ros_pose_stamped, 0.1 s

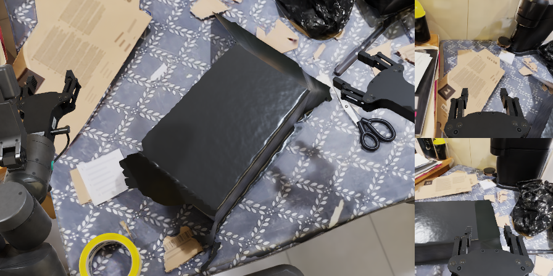R 444 -295 225, 83 44 -33, 47 -88 2, 57. L 572 178 226, 89 -23 -39, -20 -97 13, 57. Camera 165 40 959, 31 -10 -95, -30 -95 0
right_pose: {position: {x: 0.4436, y: -0.2949, z: 0.2247}, orientation: {x: -0.790, y: -0.205, z: -0.562, w: 0.135}}
right_gripper: {position: 0.0570}
left_pose: {position: {x: 0.5721, y: 0.1776, z: 0.2260}, orientation: {x: 0.832, y: -0.048, z: 0.542, w: 0.108}}
left_gripper: {position: 0.0571}

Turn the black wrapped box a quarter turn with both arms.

right_pose: {position: {x: 0.4277, y: -0.2700, z: 0.2081}, orientation: {x: -0.786, y: -0.270, z: -0.530, w: 0.165}}
right_gripper: {position: 0.0426}
left_pose: {position: {x: 0.5720, y: 0.1456, z: 0.2134}, orientation: {x: 0.851, y: -0.038, z: 0.503, w: 0.148}}
left_gripper: {position: 0.0426}
